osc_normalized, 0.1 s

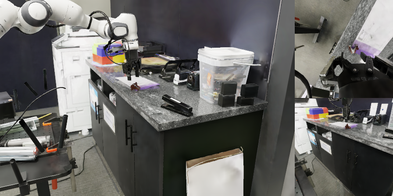R 754 233 178, 6 -1 -100, 83 56 5, 66. Camera 310 -1146 579, 34 88 -34, 93 -36 0

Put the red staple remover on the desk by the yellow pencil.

[0.002, 0.007, -0.008, 0.002, -0.005, 0.042, -0.57]
